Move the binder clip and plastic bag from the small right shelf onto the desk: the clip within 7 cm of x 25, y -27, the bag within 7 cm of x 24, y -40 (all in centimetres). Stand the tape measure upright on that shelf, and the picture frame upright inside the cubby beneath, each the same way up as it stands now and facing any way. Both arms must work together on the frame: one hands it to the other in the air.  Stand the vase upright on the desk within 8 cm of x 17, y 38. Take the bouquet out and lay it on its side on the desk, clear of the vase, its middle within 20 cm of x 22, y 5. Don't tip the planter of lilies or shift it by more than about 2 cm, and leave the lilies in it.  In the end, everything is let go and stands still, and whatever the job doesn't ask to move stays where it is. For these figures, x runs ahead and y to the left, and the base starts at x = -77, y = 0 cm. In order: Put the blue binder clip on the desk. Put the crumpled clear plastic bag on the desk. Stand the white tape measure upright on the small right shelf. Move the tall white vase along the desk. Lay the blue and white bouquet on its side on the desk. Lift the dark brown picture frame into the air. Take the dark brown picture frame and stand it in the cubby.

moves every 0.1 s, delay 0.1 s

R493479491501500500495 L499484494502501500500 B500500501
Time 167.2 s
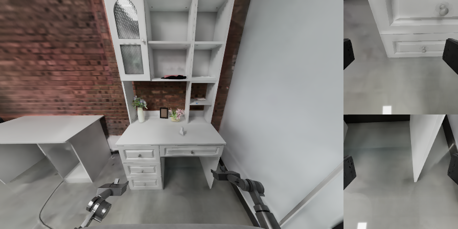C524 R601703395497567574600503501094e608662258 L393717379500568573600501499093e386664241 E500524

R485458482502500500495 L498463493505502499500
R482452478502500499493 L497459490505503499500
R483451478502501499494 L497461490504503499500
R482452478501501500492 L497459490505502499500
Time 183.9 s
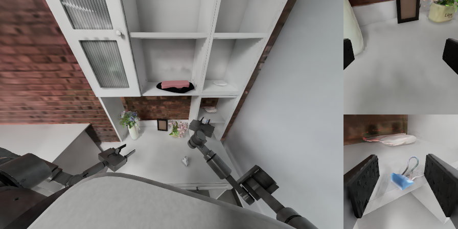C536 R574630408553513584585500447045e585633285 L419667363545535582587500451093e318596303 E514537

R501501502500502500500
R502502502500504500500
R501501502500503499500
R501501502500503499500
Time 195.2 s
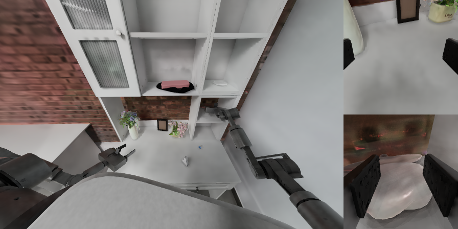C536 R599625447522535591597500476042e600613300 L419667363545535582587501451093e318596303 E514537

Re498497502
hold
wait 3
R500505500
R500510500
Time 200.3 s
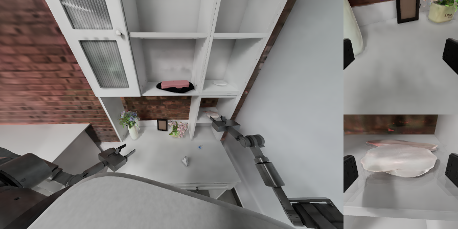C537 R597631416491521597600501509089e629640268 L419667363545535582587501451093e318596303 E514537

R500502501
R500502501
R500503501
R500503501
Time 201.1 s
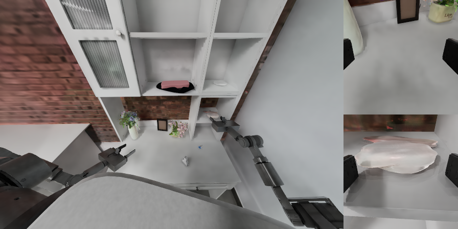C537 R597634418491521597600500509089e629640269 L419667363545535582587501451093e318596303 E514537

R499500504
R500500502
hold
hold
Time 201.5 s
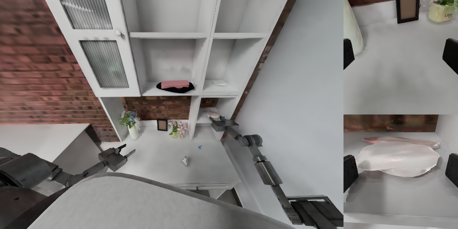C537 R597634419491521597600500509089e628640270 L419667363545535582587501451093e318596303 E514537

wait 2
R498500503
R496500505
R495500505
R495500505
R497499506
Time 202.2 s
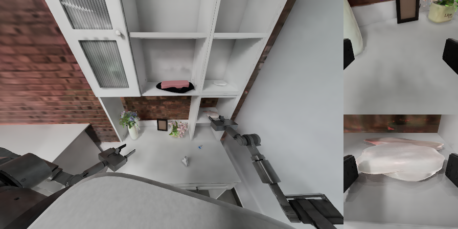C537 R596634421491521597600500510089e627639271 L419667363545535582587501451093e318596303 E514537

R498499507
R499500506
R499500504
R500499502501500500495
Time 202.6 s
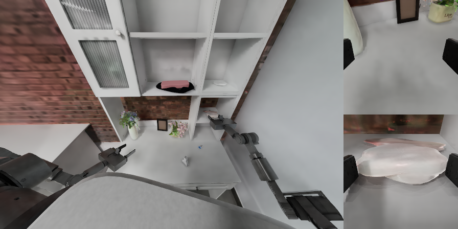C537 R595634423491521597600500509089e626638273 L419667363545535582587501451093e318596303 E514537

R500500501501500500495
R500500500500500500495
R500500500500500500495
R500500500500500500495
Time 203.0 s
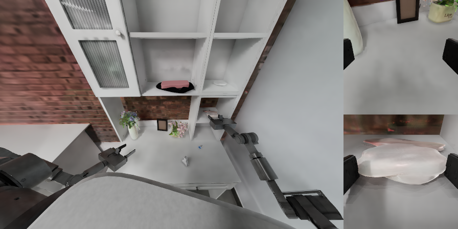C537 R595634424491520597600500509087e626638273 L419667363545535582587501451093e318596303 E514537

R500499500500500500508
R500494500
R500490499
R500488496
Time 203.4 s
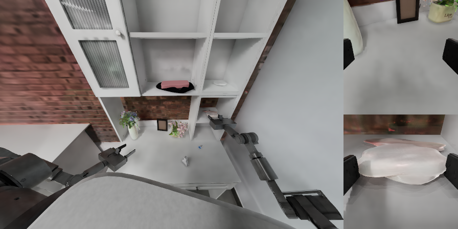C537 R595633423491521597600500510086e626638273 L419667363545535582587501451093e318596303 E514537

R500486493
R500484489
R501483486
R501491492
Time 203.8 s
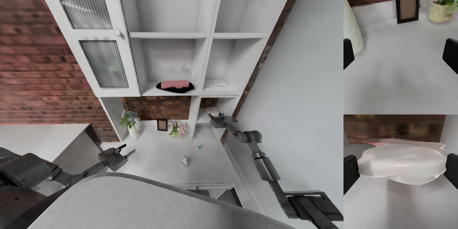C537 R594626420490520597599500510086e627638273 L419667363545535582587501451093e318596303 E514537

R501498498
hold
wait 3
R500502492e502504493
R497508471502498501500e508515473
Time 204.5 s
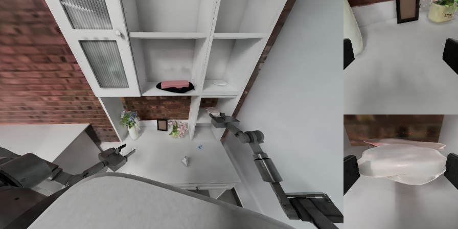C537 R594624418490520597599500510086e628639270 L419667363545535582587501451093e318596303 E514537

R492513446505496503500e515526449
R487515427506495504500e518530431
R482513419505494503500e518525427
R480508428504494502500e515516436
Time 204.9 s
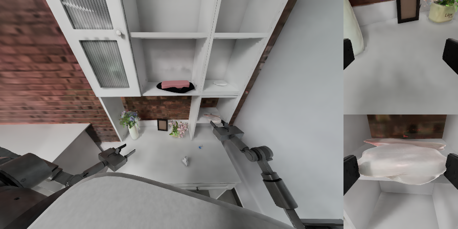C537 R589628394483512598599503516086e633648251 L419667364545535582587501451093e318596304 E514537

R486505451502496502500e509508457
R495502480e504503483
R499500496
hold
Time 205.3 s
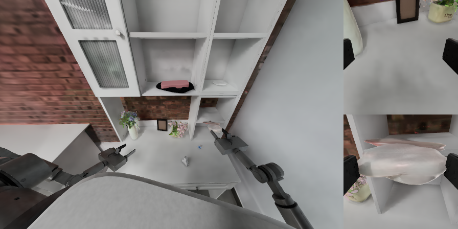C537 R584631377478510597598506521086e637652235 L419667363545535582587501451093e318596303 E514537

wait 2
R502507503e501500499
R507530508499501500500e501500496
R513558512497502499500e502501492
R518581510496502498500e503501490
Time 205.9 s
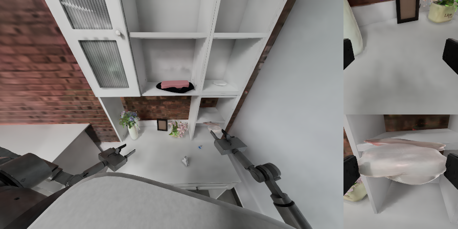C537 R587639380480510597598506520086e637652234 L419667364545535582587501451093e318596303 E514537

R521594503495502498500e503501488
R523598494495501496500e503501488
R522589486496500495500e503501489
R519571483497499496500e503500491
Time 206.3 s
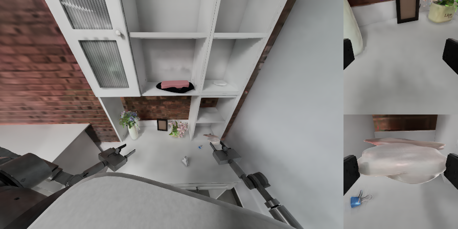C537 R596678380482517597598503517086e638653229 L419667364545535582587501451093e318596303 E514537

R511543487498499497500e503499495
R505516494e501500498
R501502499
hold
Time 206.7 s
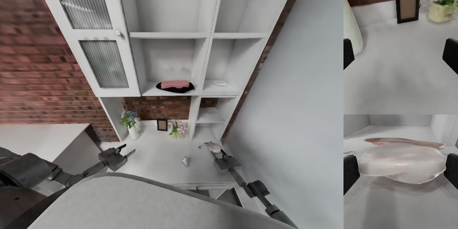C537 R600695375482521596598500518086e639653227 L419667364545535582587501451093e318596303 E514537

hold
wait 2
R499503500
R500507500
R500508500
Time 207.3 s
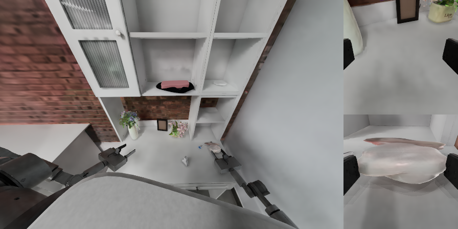C537 R601695375483521596598500518086e639653227 L419667364545535582587501451093e318596303 E514537

R500508500
R499505500
R499503500
R500501500500500500514
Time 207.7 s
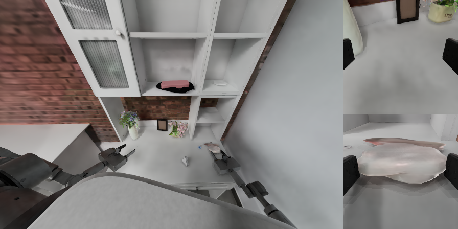C537 R601698375483521596598500518086e638654228 L419667364545535582587501451093e318596303 E514537

R500500500500500500508
hold
hold
hold
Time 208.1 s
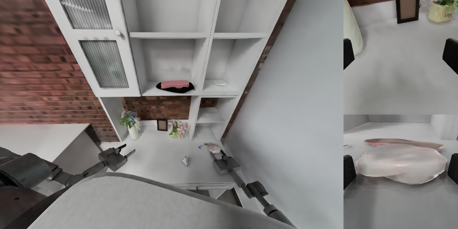C537 R601698375483521596598500518094e638654227 L419667364545535582587501451093e318596303 E514537

hold
R500495495
R501490490
R499476486500500500495
R498465482500500500495
R495461480500500500495
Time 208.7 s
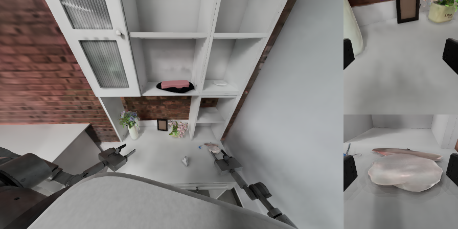C537 R599690371482520596598500518091e640653222 L419667364545535582587501451093e318596303 E514537

R493462479499500500495
R492462479499500500495
R492462479500500500495
R495479487500500500495
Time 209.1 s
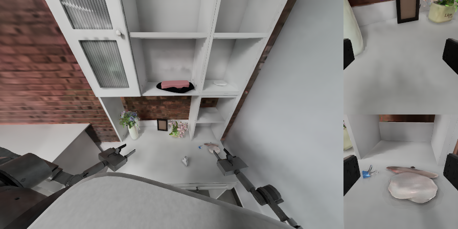C537 R596673363482521596598500519084e642653214 L419667364545535582587501451093e318596303 E514537

R499496496500500500495
R501501500500500500495
R501500500500500500495
R500500500500500500495
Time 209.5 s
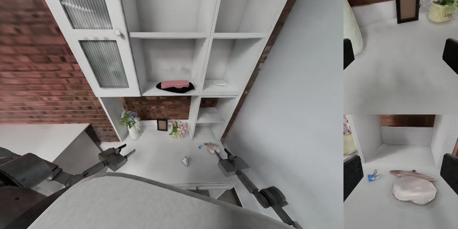C537 R595670361482520596598500518078e642653211 L419667364545535582587501451093e318596303 E514537

R500500500500500500495
R500499500500500500495
R500499500500500500495
R500500500500500500495
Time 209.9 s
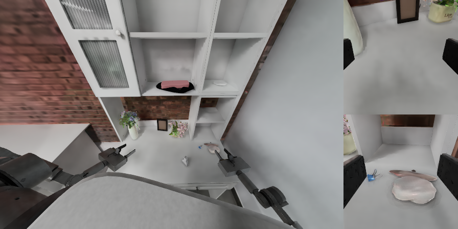C537 R595670361482520596598500518071e642652211 L419667364545535582587501451093e318596303 E514537

hold
hold
hold
R462510495496494499500e492504508
R378530475487479497500e478510527
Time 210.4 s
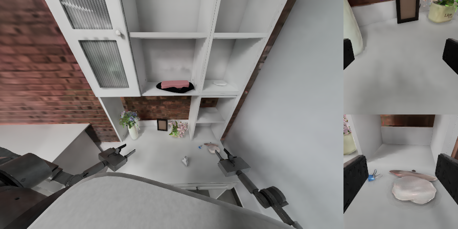C537 R593671360481522596598500520068e641653212 L419667364545535582587501451093e318596303 E514537

R400522478489483498500e483508522
R391519461489477496500e481506526
R384521449490473494500e481505528
R433507468495485499500e488503516
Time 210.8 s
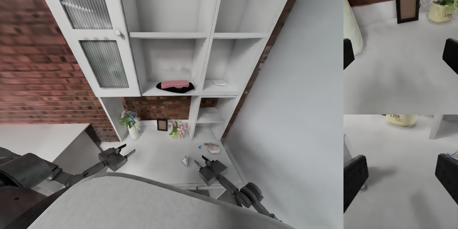C537 R545682345454540579586500550068e634656222 L419667364545535582587501451093e318596303 E514537

R488501494499497499500
hold
hold
hold
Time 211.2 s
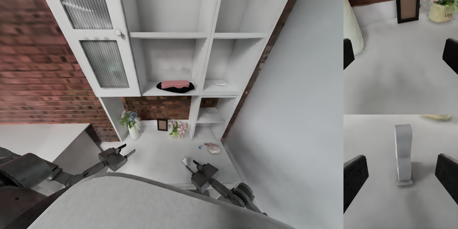C537 R535684340448542574582501557068e631657225 L419667364545535582587501451093e318596303 E514537

R497502505
R495504510
R493503511500501500500
R493504511
R492504511
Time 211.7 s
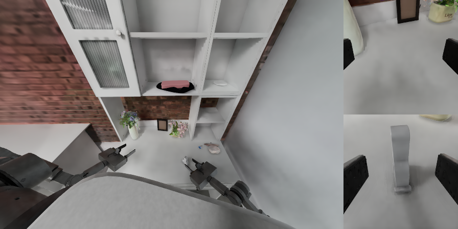C537 R533686344449543575583500556068e629657228 L419667364545535582587501451093e318596303 E514537

R493504511
R493504510500501500493
R493504510500501500493
R492504510500500500490
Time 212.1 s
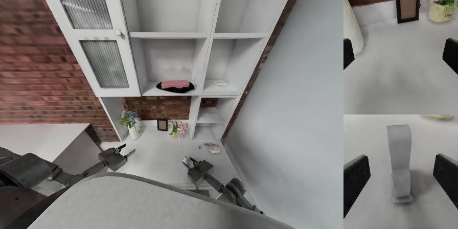C537 R531688348450543575583500556063e625658231 L419667364545535582587501451093e318596303 E514537

R493504510500500500492
R493504509500500500490
R493504509500500500492
R496502506500500500460
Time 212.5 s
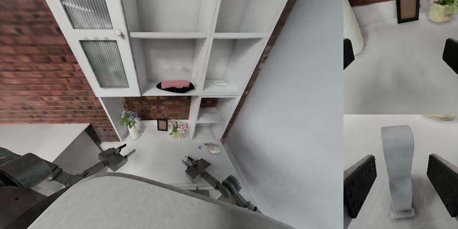C537 R528690353450543575583501555050e622658234 L419667364545535582587501451093e318596303 E514537

R498500502500500500460
R500500500500500500470
R500500500500500500481
R500500500500500500481
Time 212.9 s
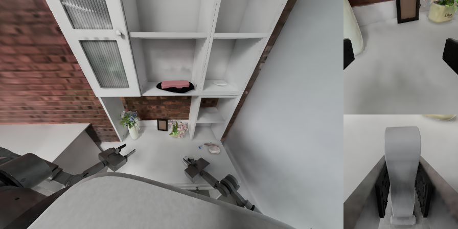C537 R527690354450543575583500555020e621658236 L419667364545535582587501451093e318596303 E514537

R500500500500500500481
R501485500
R501470500
R508463505500501500490
R516463509500503500490
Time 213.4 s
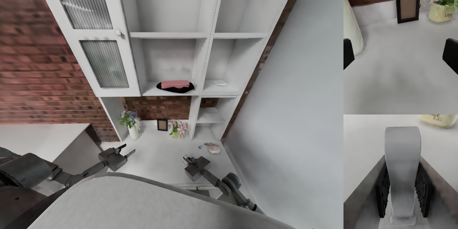C537 R527682354450543575583500555020e621658237 L419667364545535582587501451093e318596303 E514537

R525461515501505500490
R530460517501505500490
R532459519500505500490
R532459519500506500490
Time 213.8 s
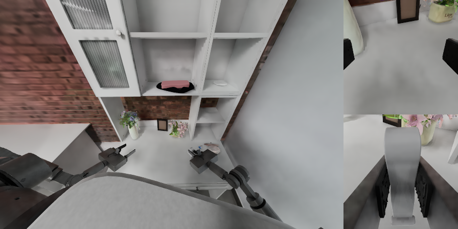C537 R538666360455542578587500550020e624655241 L419667364545535582587501451093e318596303 E514537

R531459520500506500490
R531459521500505500490
R531459522501505500490
R531460523501506500490
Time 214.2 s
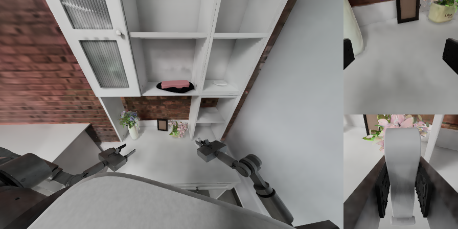C537 R551649369461543582590500543020e628651251 L419667364545535582587501451093e318596303 E514537

R530460524500505500490
R529461524500505500490
R530460526500506500490
R530460526500505500490
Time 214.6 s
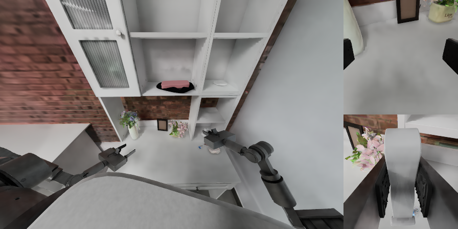C537 R564633379469543585594500535020e631643262 L419667364545535582587501451093e318596303 E514537

R528461525501505500490
R529460526501505500490
R517477515
R504492504
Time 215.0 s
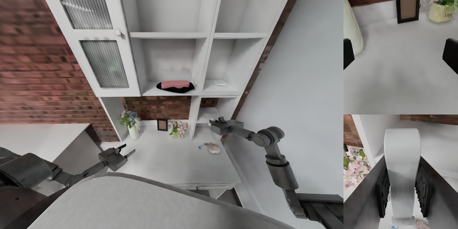C537 R576617389474542587596500528020e633635273 L419667364545535582587501451093e318596303 E514537

hold
hold
hold
R502500509500502501490e497498504
R507501531500505502490e490493513
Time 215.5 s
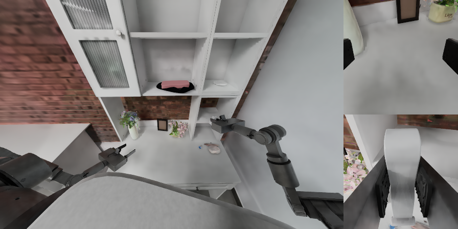C537 R577616390475542587596500527020e633633275 L419667364545535582587501451093e318596304 E514537

R511503553500507502490e482487523
R513504565500509501490e476483529
R511507563500509499490e474481530
R508508550500507498490e478482524
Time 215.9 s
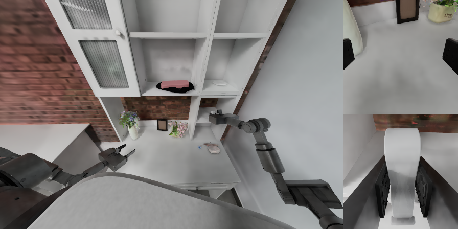C537 R582619412485542589599502516020e626629283 L419667364545535582587501451093e318596303 E514537

R504506531500504498490e486488515
R501501512e494495506
R499499502
hold
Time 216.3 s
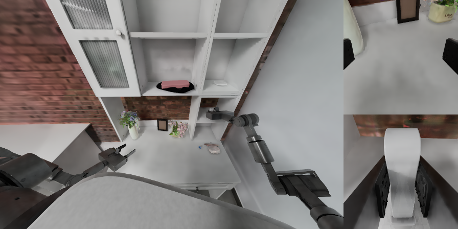C537 R584622423490543590599500511020e621625289 L419667364545535582587501451093e318596303 E514537

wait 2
R500503500
R500506500
R500507500
R500508500e489508495
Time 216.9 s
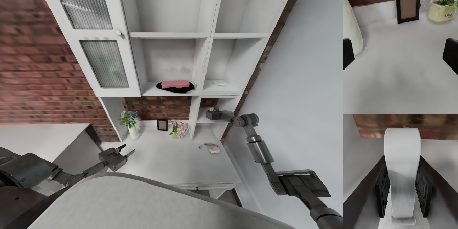C537 R584622424490542590599500511020e620625288 L419667364545535582587501451093e318596303 E514537

R500506500e487508496
R499504500
R500501500500500501528
R500500500500500500528
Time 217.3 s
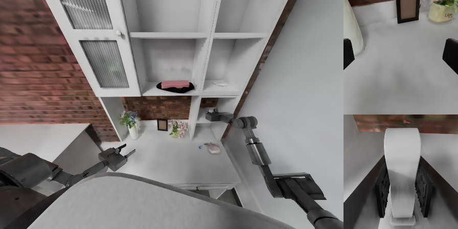C537 R584625423490542590599500511024e618628287 L419667364545535582587500451093e318596303 E514537

R500500500500500500518
hold
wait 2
R501490486
R503481472
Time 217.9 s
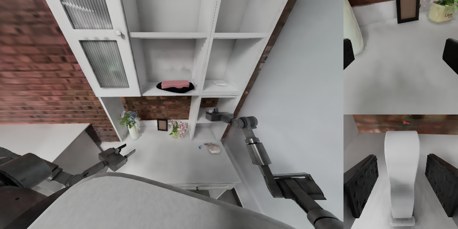C537 R584624422490542590599500511047e618628286 L419667364545535582587501451093e318596303 E514537

R504479467
R505479467e500509490
R505479467e498508492
R503480468
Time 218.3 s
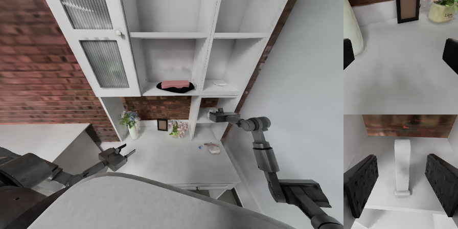C537 R585615409490542590599500511047e620631283 L419667364545535582587501451093e318596304 E514537

R502488481
R502497495
hold
hold
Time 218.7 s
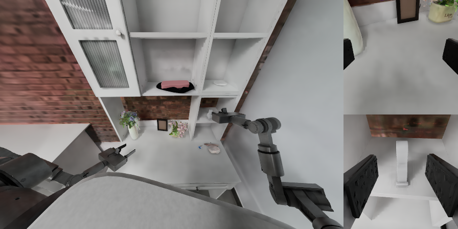C537 R586610402490542590599500511047e621632282 L419667364545535582587501451093e318596303 E514537

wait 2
L503501501e501503498
L512505504501501500500e503516492
L522509508502501500500e507533483
L529513512503501500500e512547474
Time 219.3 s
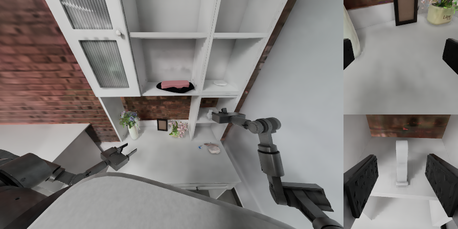C537 R586610402490542590599500511047e621632282 L423667365546533582587501450093e319601301 E514537

L530515517503499500500e518556464
L526515520503497500500e524560456
L518516521502496500500e530559449
L508518521501494501500e535554444
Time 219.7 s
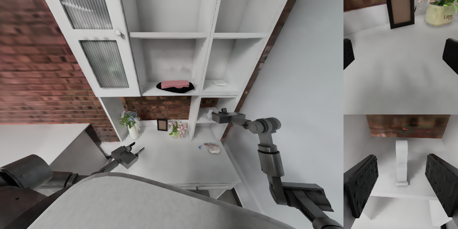C537 R586610402490542590599500511047e621632282 L434673373544530584587506452093e328623285 E514537

L498520518500493501500e538548443
L490520514499493500500e538538446
L485520508499493501500e535529453
L485517504498494501500e529520464
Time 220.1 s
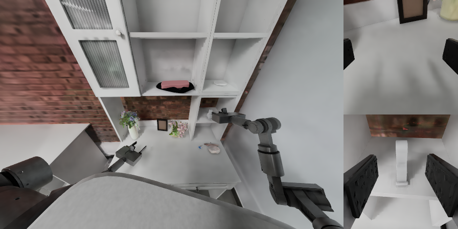C537 R586610402490542590599500511047e621632282 L432681381536530588591508460093e342642264 E514537

L491510501498497500500e518511478
L497503500e507504491
hold
hold
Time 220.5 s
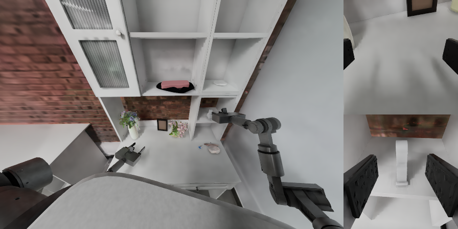C537 R586610402490542590599500511047e621632282 L429685381532532589593508464093e349647255 E514537

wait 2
L497499505501499500500e506503497
L491495517502497499500e519510492
L483490530503495498500e535517487
L473485536504493496500e549522483
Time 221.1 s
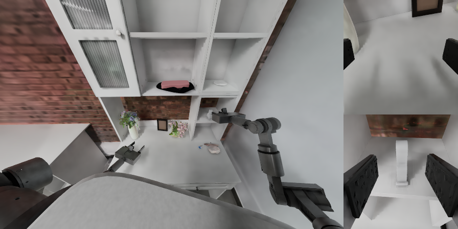C537 R586610402490542590599500511047e621632282 L426684386530531590594509466093e355649252 E514537

L465482533506492494500e557521482
L461482526507491492500e561518484
L460485517507491493500e560514487
L465488508506492494500e550509490
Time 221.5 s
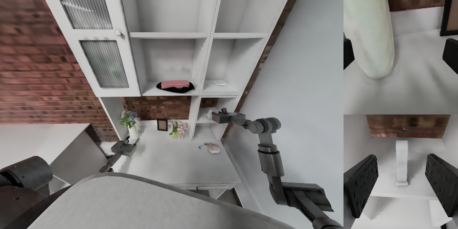C537 R586610402490542590599500511047e621632282 L411678399521520596597504478093e377657245 E514537

L479493502504494496500e531504495
L492497501502497497500e514501498
hold
hold
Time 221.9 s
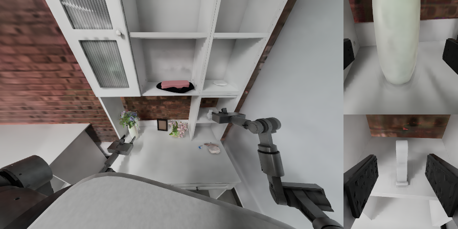C537 R586610402490542590599500511047e621632282 L403676400515515598599501485093e390659243 E514537

hold
hold
L500500505
L501501510
L501500513
